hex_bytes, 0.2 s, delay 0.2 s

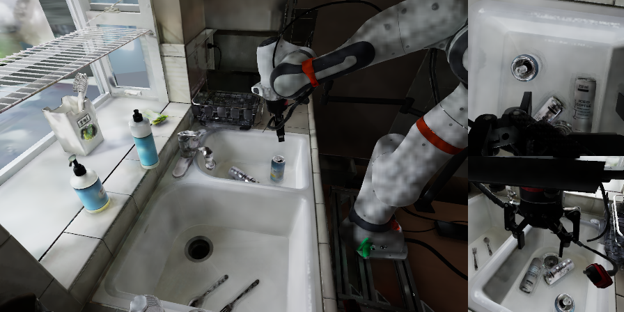R 180 544 789, 22 97 3, -7 5 -100, 88. Camera 666, 0 64 77, 100 0 0

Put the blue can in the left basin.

826718A3381B798602000
